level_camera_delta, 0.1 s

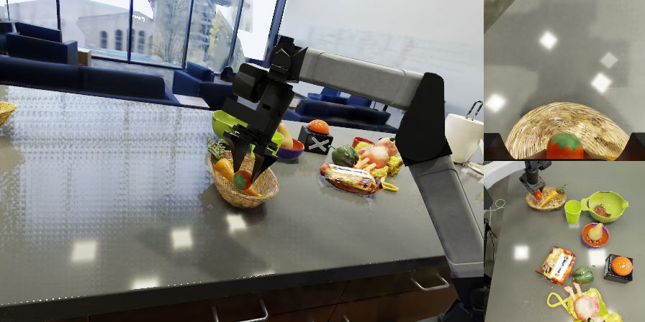R 67 267 537, -27 92 -27, -84 -9 54, 41. Camera 344, 9 40 91, 98 -21 0

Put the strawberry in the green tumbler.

R505474497501500504494
